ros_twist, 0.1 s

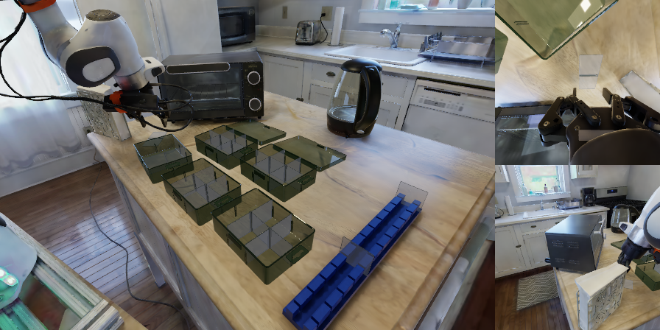R 516 120 48, 33 19 -92, -50 87 0, 66. Camera 9 -560 384, 71 45 -54, 52 -85 -4

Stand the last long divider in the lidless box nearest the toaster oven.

twist: {linear: {x: -0.002, y: 0.000, z: -0.038}, angular: {x: 0.00, y: 0.00, z: 0.00}}
gripper: {position: 0.066}
